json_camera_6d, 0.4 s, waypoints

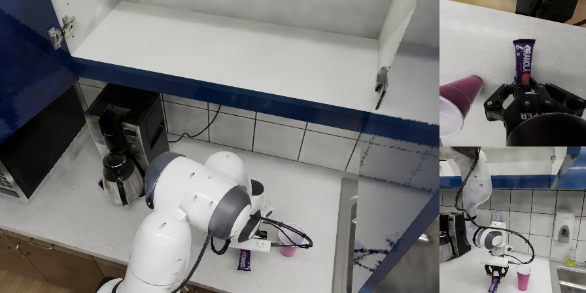R 92 351 1323, -1 68 73, -99 -9 8, 38. Camera 1270, 0 -66 -76
{"arm": {"position": [0.092, 0.351, 1.323], "rotation": [-0.119, 0.723, -0.681, -0.993, -0.092, 0.075], "gripper": 0.038}}

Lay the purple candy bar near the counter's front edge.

{"arm": {"position": [0.113, 0.389, 1.293], "rotation": [0.105, 0.748, -0.656, -0.994, 0.080, -0.068], "gripper": 0.000}}
